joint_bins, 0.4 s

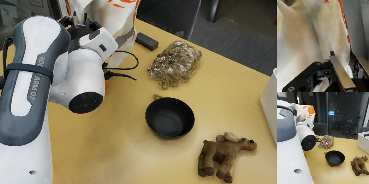R joints 68 -77 -65 -156 41 174 -89, 511 75 350, 61 79 -1, -76 59 28, 28. Camera 138 -466 735, 51 42 -75, 65 -76 1

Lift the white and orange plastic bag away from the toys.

136 169 147 149 127 121 151 0
